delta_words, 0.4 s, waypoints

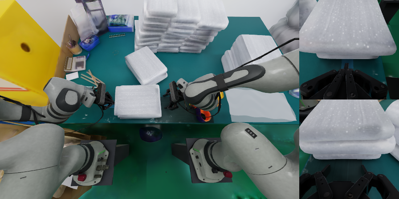R 106 677 255, -63 77 -3, -5 0 100, 88. L -243 664 240, 57 82 3, 5 0 -100, 0. Camera 706, 0 93 38, 100 0 0

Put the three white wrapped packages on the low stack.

R left 10 down 14 near 1 tipaway 0 L right 10 down 11 away 1 tipaway 0
